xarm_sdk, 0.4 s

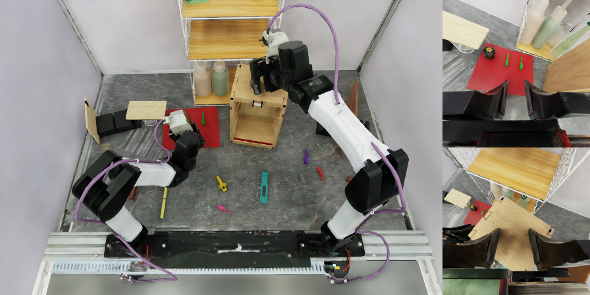R 438 -96 289, 80 37 -47, 42 -91 0, 69. L 372 140 92, 96 8 -27, 16 -94 29, 36. Camera -189 12 955, 50 2 -87, 0 -100 -3
right.set_servo_cartesian([438.1, -96.0, 288.6, 179.8, -62.0, 25.2])
right.set_gripper_position(706)
left.set_servo_cartesian([372.2, 139.8, 92.1, 133.8, -66.7, 53.4])
left.set_gripper_position(369)

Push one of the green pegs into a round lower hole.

right.set_servo_cartesian([431.7, -100.4, 274.3, 180.1, -60.1, 23.9])
right.set_gripper_position(712)
left.set_servo_cartesian([425.7, 121.5, 75.7, 160.1, -71.4, 24.0])
left.set_gripper_position(371)
